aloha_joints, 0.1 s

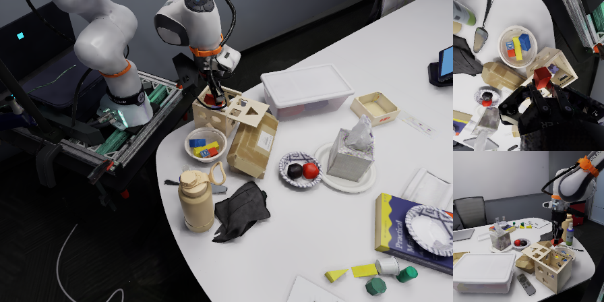R joints 12 -29 -6 -167 12 141 -46, 328 70 203, 2 17 -99, -69 71 11, 35. Camera 662 -571 834, -26 56 -79, 91 42 0
[0.216, -0.507, -0.096, -2.920, 0.201, 2.461, -0.809, 0.40]

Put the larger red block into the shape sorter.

[0.191, -0.489, 0.072, -2.910, 0.174, 2.418, -0.489, 0.01]
